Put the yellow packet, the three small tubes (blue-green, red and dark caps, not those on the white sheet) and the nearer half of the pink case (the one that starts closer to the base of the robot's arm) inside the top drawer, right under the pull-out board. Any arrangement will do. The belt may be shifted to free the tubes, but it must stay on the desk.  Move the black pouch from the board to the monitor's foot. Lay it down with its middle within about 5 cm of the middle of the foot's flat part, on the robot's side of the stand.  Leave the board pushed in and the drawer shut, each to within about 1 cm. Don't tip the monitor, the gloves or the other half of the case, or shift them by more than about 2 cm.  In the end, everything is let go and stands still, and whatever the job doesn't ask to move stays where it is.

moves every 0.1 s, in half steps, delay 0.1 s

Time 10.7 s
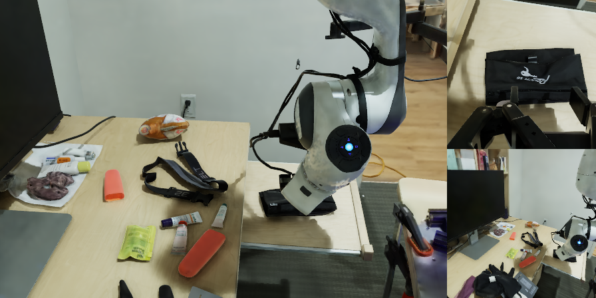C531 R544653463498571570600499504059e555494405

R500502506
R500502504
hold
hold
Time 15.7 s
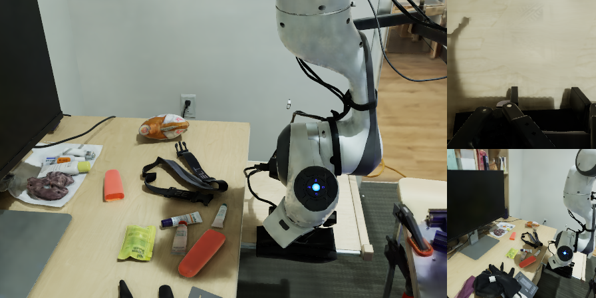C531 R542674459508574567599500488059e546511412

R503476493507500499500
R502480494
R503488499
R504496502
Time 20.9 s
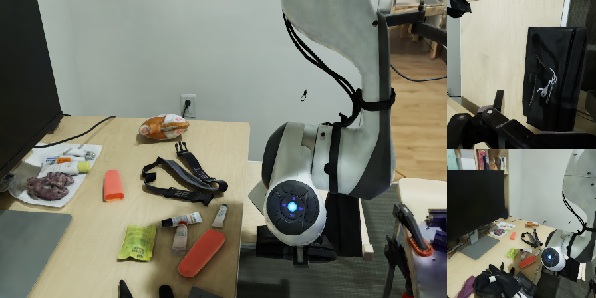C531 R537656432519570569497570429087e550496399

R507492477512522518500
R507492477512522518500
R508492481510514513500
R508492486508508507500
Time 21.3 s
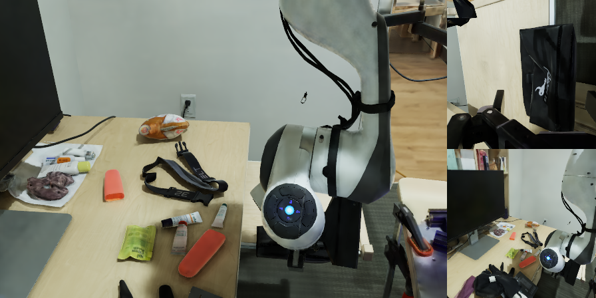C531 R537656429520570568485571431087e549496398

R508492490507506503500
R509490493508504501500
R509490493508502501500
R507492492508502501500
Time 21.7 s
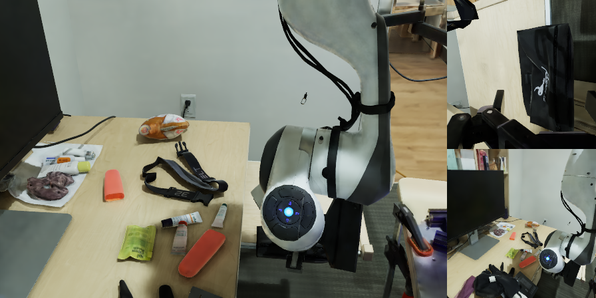C531 R537656429521570568482571432087e549496398

R507492492
R505494493
R503496497
hold
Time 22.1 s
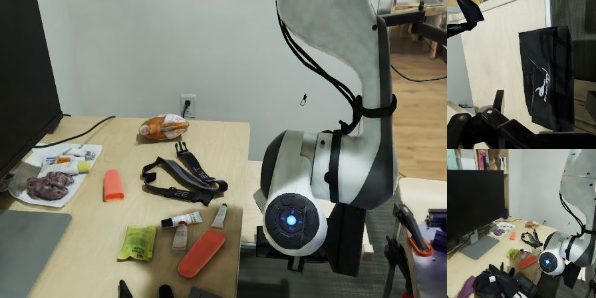C531 R538656428521568570481573435087e548496396

R500498504
R500500504
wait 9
R497520514
R496542524497498501500
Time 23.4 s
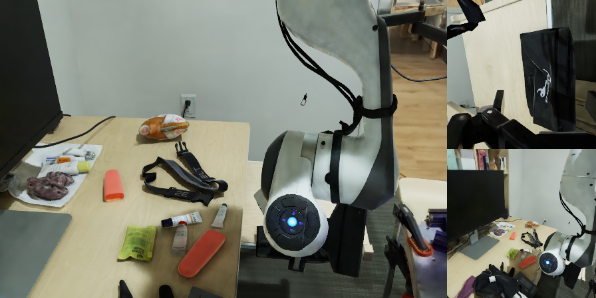C531 R539655428521567571481574435087e548496396

R493568538
R493590545496496500500
R493592538496496500500
R495590533495496502500
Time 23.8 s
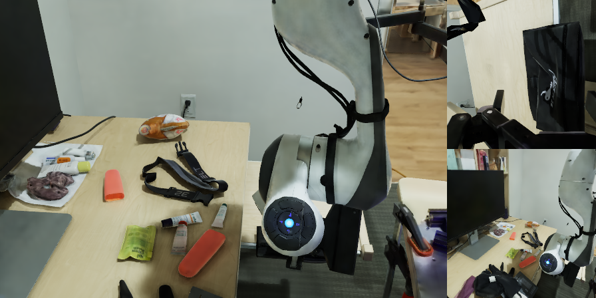C531 R538660434521567572482575436087e546501399

R495582528495496502500
R493564517495496502500
R495556517495498502500
R496548516496498505500
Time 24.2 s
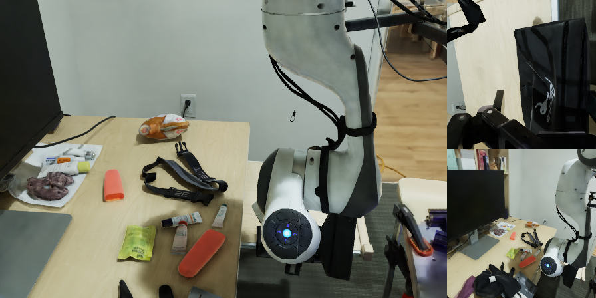C531 R539669439521567572483575436087e543509404

R496544516496498505500
R498538510494498504500
R497536507495498502500
R498534506495498502500
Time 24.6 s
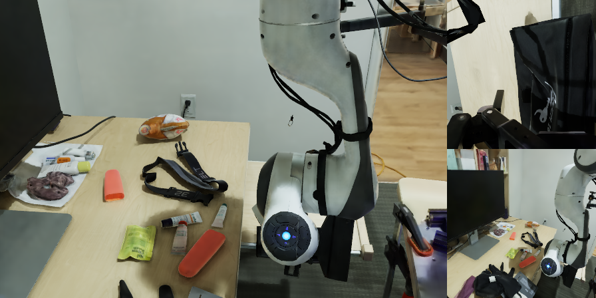C531 R539672442521567572483575436087e542512406

R498532506495498502500
R500534506495496502500
R499534508495496502500
R500532506495498502500
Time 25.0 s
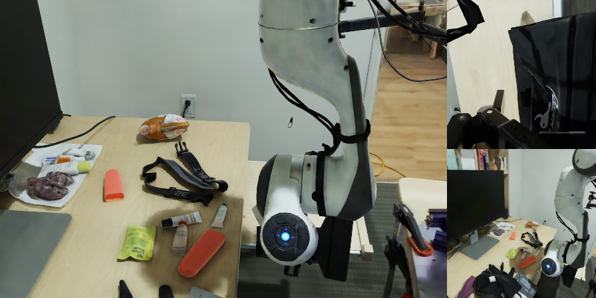C531 R539674444521567572483575436087e541514407

R497528501494498504500
R496524498496498505500
R495522496496498505500
R496520494497498503500
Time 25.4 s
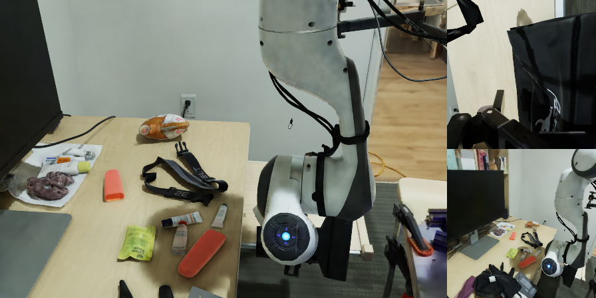C531 R540675445521567571482574436087e541515408

R496518494495496502500
R496516494
R499512497
R498506499
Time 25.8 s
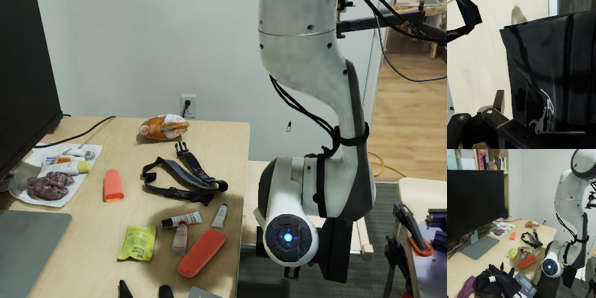C531 R539677444519568571483573434087e541516408

hold
hold
hold
hold
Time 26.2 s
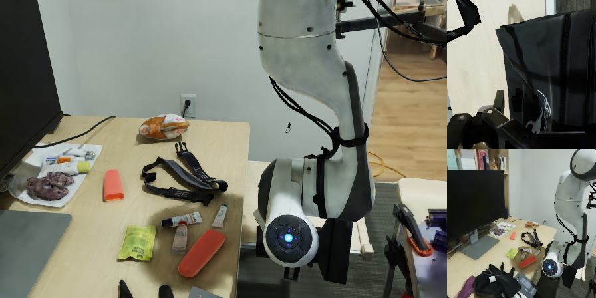C531 R539678444519569570483573434087e541517408

hold
R501484498500500500460
R502470496500500500460
R502458496500500500460
R503446493500500500460
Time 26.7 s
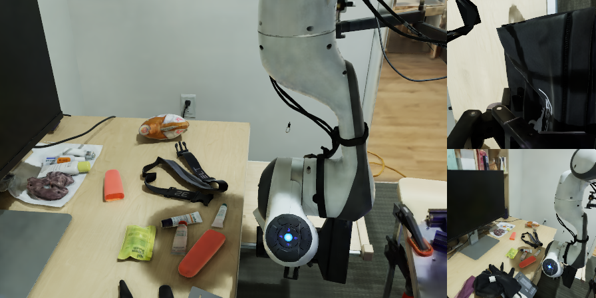C531 R539677445519568570482573434070e541516408

R503442488500500500460
R507442483499500497460
R510426480497500497460
R510408480498502495460
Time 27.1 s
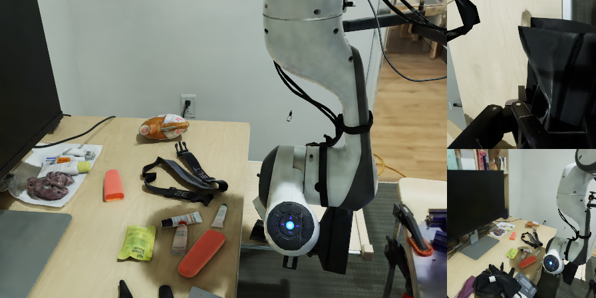C531 R538671445517568571481573434039e544510407

R510388476498502495467
R505366476498502495470
R488348476500492496470
R474338474500482496470
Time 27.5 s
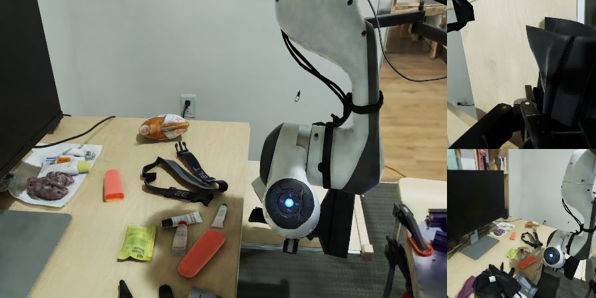C531 R536657443517569570482573434030e551497402

R457336472502470496490
R446336467502462496490
R438340466502458496490
R432344466502456496490
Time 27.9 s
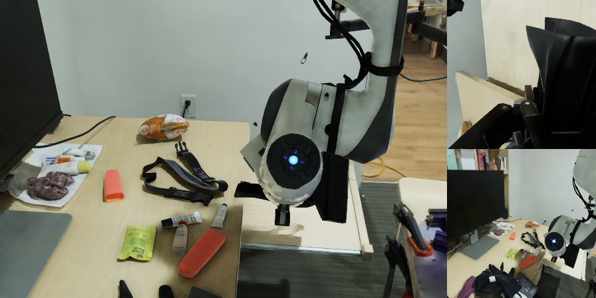C531 R527640441507569572491572431030e561484394

R422356464504454495490
R412368462504454495490
R412396462504456495490
R414422463504460495490
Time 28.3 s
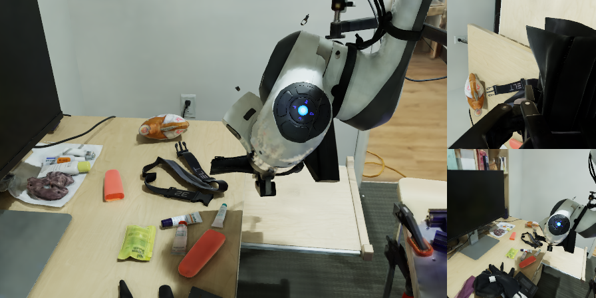C531 R512621437490569571507572431030e574474385

R416442463503462497490
R437462474503472497490
R432474477503472497490
R422482475503470497490
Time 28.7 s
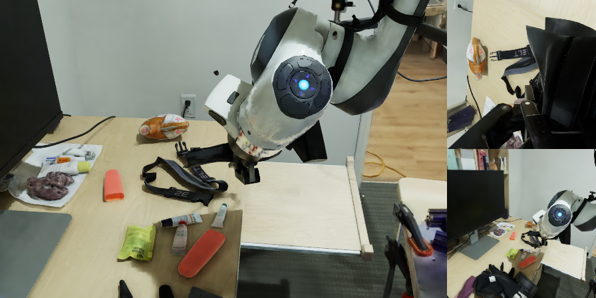C531 R501613433479569569518572433030e578472381

R406484470503466497490
R424492475503474497490
R417504475503474497490
R412512473503472497490
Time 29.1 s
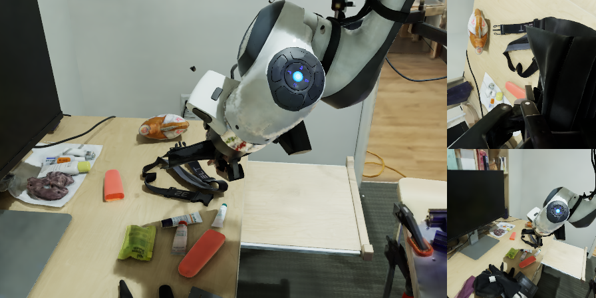C531 R491611431470569566527573437030e576472382

R398518469502470496490
R417516475501476498490
R414518473501476498490
R408520471501474498490
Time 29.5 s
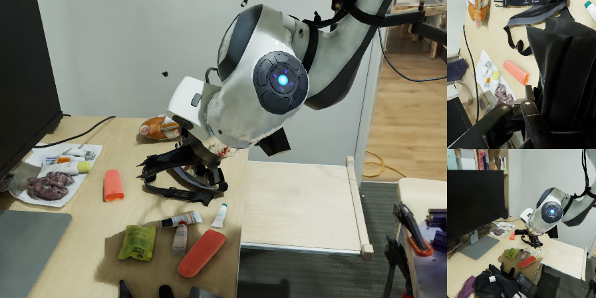C531 R480612428462569562534573440030e571475384

R396522468503470499490
R414518473503476499490
R410520472501474498490
R407522469502474496490
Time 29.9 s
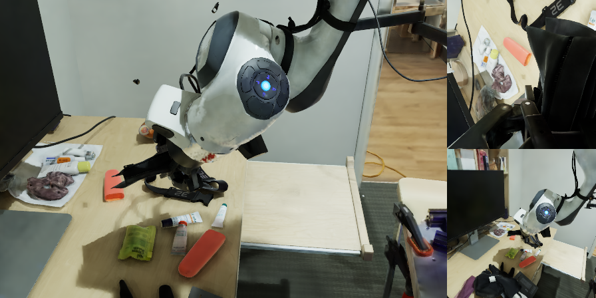C531 R469615425455568558540573445029e565479387

R395520466503470499490e443542511
R413516471503476499490
R409520469503474499490
R406520470503474499490
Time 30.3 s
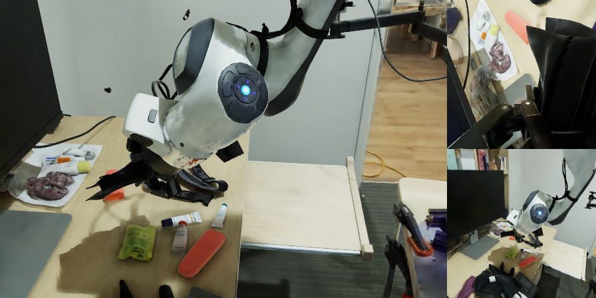C531 R458617422449568552547573450029e560483389

R395522470503470499490
R415518476501476498490
R410520472501476498490
R404522470503474499490
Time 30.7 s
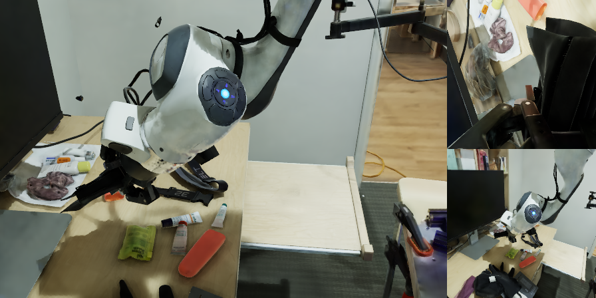C531 R446619419443569545553573456029e553489392

R393520465503470499490
R411518468502476501490
R407520469502474501490
R402520464502472501490
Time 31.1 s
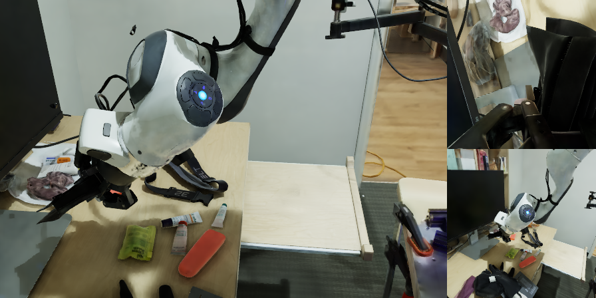C531 R436622417439569540557573462029e549495394

R388520461502470501490
R407516464502476501490
R405524468501476503490
R404532470499476502490
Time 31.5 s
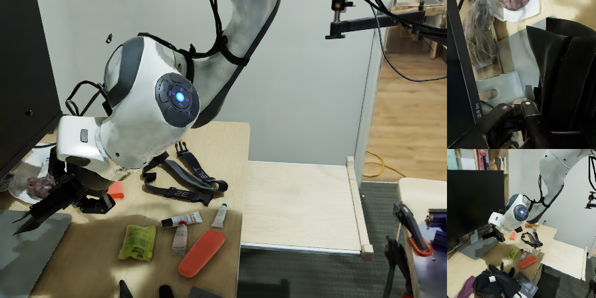C531 R426624415435569533561572469029e543502396

R408536477499480502490
R412542483501486503490
R420546489502490501490
R426548491502494501490
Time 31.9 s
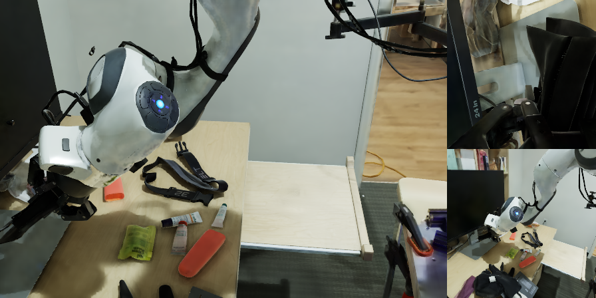C531 R416629415433569528563573474029e538511398

R429544493
R436538493
R443532492
R453520487
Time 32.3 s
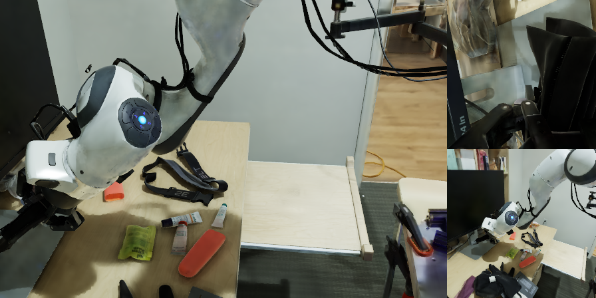C531 R410636416433569527564572475029e534521399

R458516487
R462510487
R464510487
R465510486
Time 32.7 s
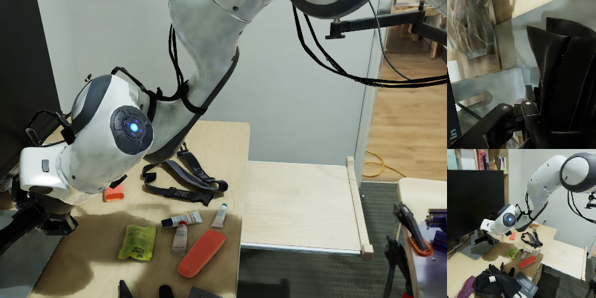C531 R407639417433569527564573475029e532526399

R467512486
R467512486
R469510485
R474506485
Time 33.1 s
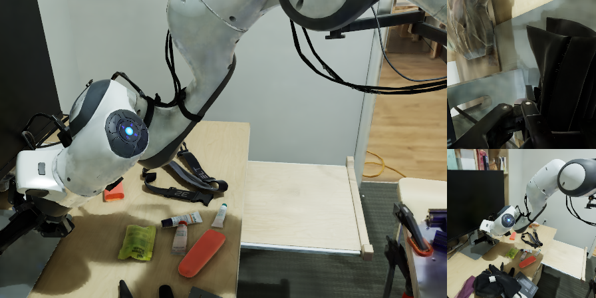C531 R404641418433569527564573475029e532530399

R477500482
R480498481
R482496482
R482496482
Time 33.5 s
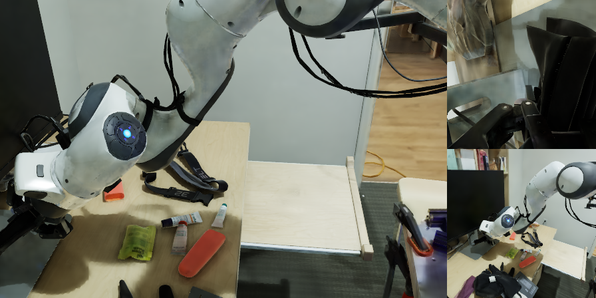C531 R404641418433569527564573475029e531531399

R485498483
R489500489
R495502496
hold
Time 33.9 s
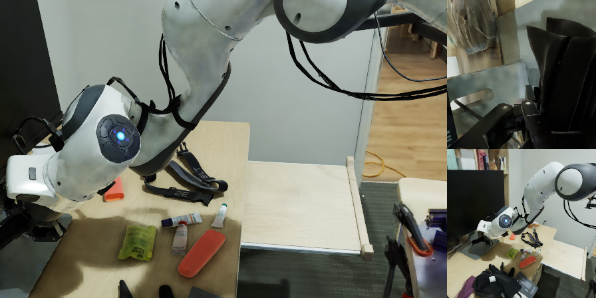C531 R401641415432568526564573476029e530532397

R502500505
R502500505
hold
hold
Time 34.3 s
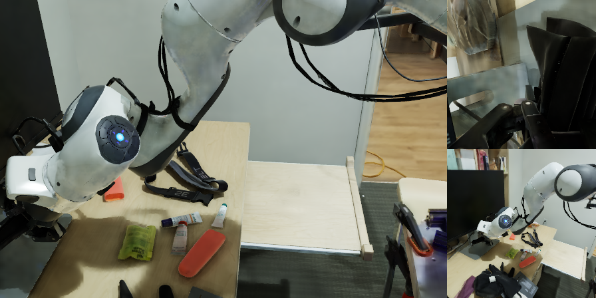C531 R401641416432568527564573476029e530533397

hold
R502506501498500499540
R500514500498500499540
R499522502498500499540
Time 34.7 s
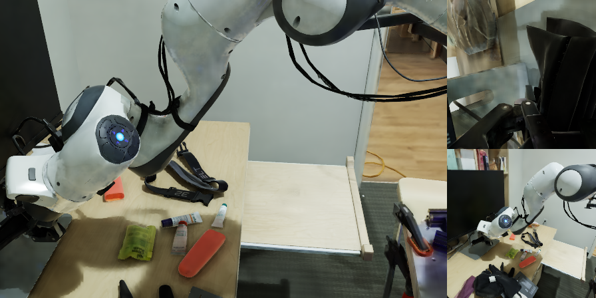C531 R401641416432568527564573476033e530533397

R498526504500500500540
R496530505499500502540
R493530506499500502532
R493528506499500502522
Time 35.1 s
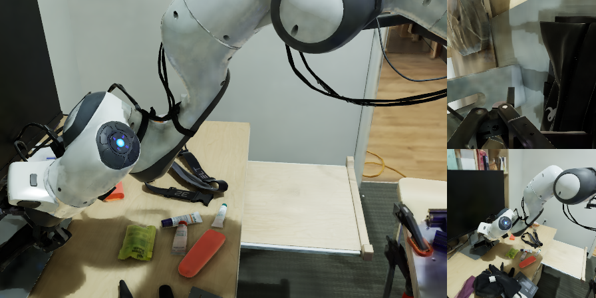C531 R402645416433569527564572475071e530535398

R494524504499500502512
R510510496
R526498489
R539484484
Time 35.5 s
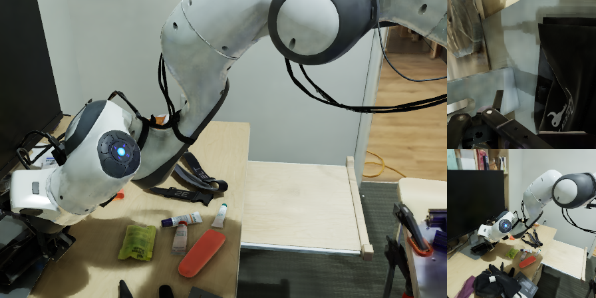C531 R402648416433569526564572475088e529538398

R552476483
R565454483497506497500
R573432486494510493500
R584396491490514487500
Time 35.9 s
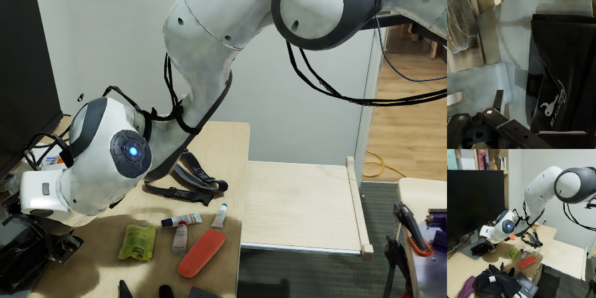C531 R406647414432570524565572475088e531533398

R597372496484520481500
R623370511483520474500
R609402512489516478500
R630416521490516477500
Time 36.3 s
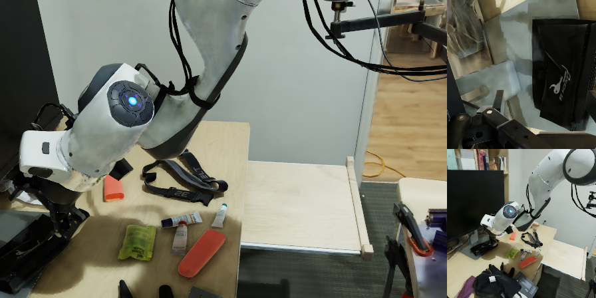C531 R413632414439576522567565464088e535517397

R637446524488516476500
R645462527487514473500
R646474529486512475500
R621484517491508479500
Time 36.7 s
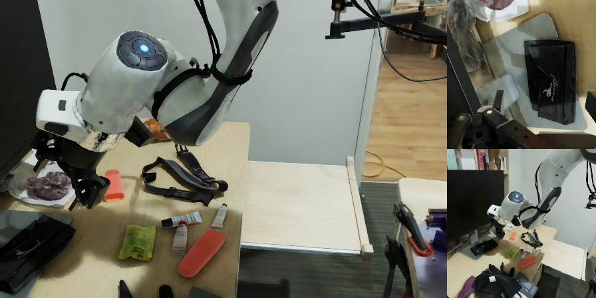C531 R427622421447582520568556453088e544503398

R619486516492508477500
R618486513492508477500
R623484516491510475500
R605486508494506478500
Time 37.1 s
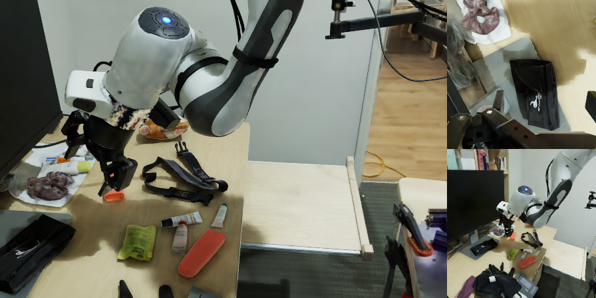C531 R437620426452586518569549447088e552497404

R608486510494506478500
R609486508492506477500
R611486509493508475500
R605486508494506478500
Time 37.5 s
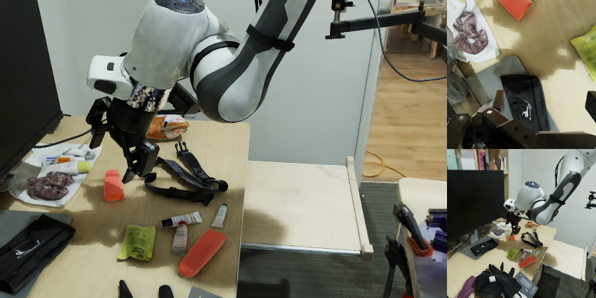C531 R447618431458590515569542441088e560492408

R596488503496504479500
R587492494495502481500
R575494490497502481500
R568496487498500484500e532468481
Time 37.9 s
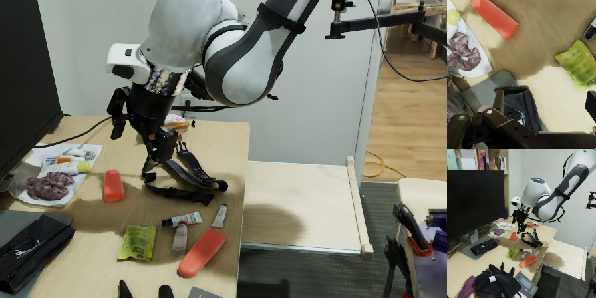C531 R455616436463592513569536437088e567489411

R563498484498500484500
R559498483500500485500
R557496482500500485500
R556496484500500485500
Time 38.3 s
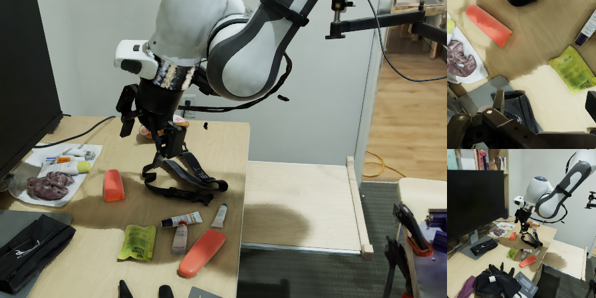C531 R459616437465593511569534436088e569487411

R555496486500500485500
R550498484502498486500
R545500480501498487500
R540500475501498487500
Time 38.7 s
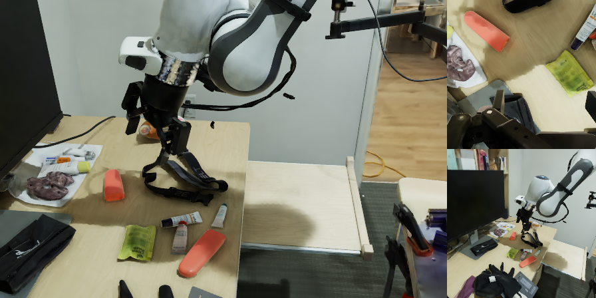C531 R461615439466594511568532435088e571486411

R538500475501498487500
R538500476503496488500
R537500478503496488500
R532500481502498490500
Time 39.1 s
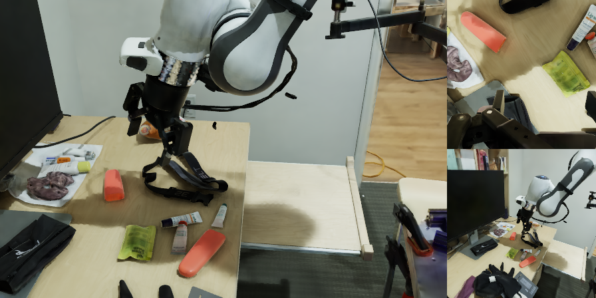C531 R463615437468594510569531435088e571486410

R524498488502498494500
R513498495
R504498500
hold
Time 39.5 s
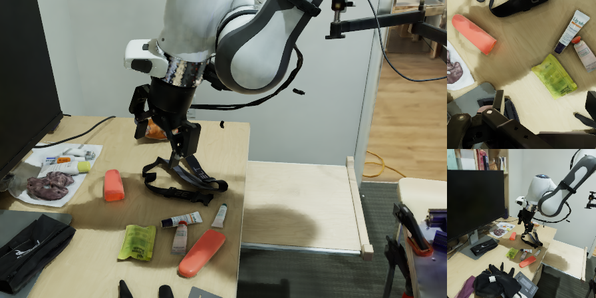C531 R467615435471595511571529436088e573484408

R495502502
R493502501
R493502501
R493502501
R493502501
R493502501
R493502501
R493502501
R493502501
R494504500
R496504500
R496504498
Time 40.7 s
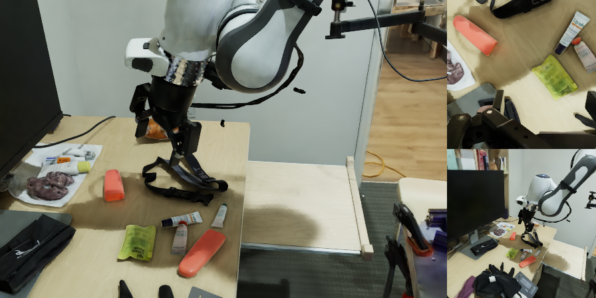C531 R467615436471595511571529436088e573484408

hold
hold
hold
hold
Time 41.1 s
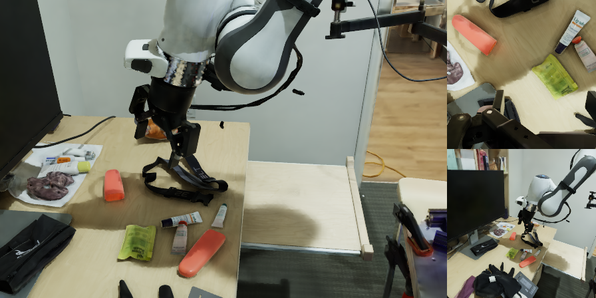C531 R466615435471595511571529436088e573484409

hold
R507502505498504499500e500500500
R522514520494514498500e501502503
R547532543489530495500e501504507
R580552569481550492500e503508514
R615572590476570490500e505510519
R644586602470586488500e508510523
